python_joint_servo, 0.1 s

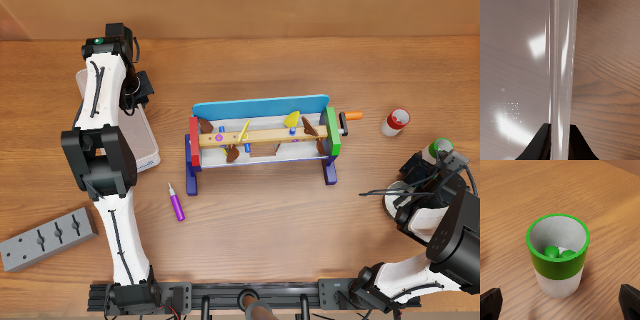R joints -35 100 19 53 1 0, 309 -473 67, 73 -53 -44, -59 -81 0, 85. L joints 5 140 129 -75 -1 -20, 488 297 84, 5 2 -100, 41 -91 0, 12. Camera 29 40 917, 33 -1 -94, -2 -100 1
right.servo_j([-0.613, 1.752, 0.333, 0.928, 0.010, 0.006])
right.gripper.move(0.085)
left.servo_j([0.094, 2.446, 2.251, -1.316, -0.018, -0.348])
left.gripper.move(0.012)

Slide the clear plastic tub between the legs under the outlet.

right.servo_j([-0.612, 1.824, 0.444, 0.936, 0.007, 0.014])
left.servo_j([0.094, 2.453, 2.259, -1.319, -0.017, -0.347])
left.gripper.move(0.000)
